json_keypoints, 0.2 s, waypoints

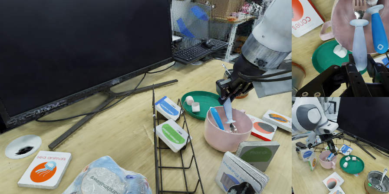R 509 -19 121, 31 -17 -93, 46 89 0, 24. Camera 351 502 432, 57 -62 -54, -72 -69 3
{"arm": {"points": [471.4, 1.1, 233.5, 498.8, -38.4, 121.4, 519.3, 0.6, 121.3]}}

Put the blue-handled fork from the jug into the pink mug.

{"arm": {"points": [469.4, 3.1, 219.2, 502.9, -26.4, 107.3, 512.4, -8.5, 107.3]}}
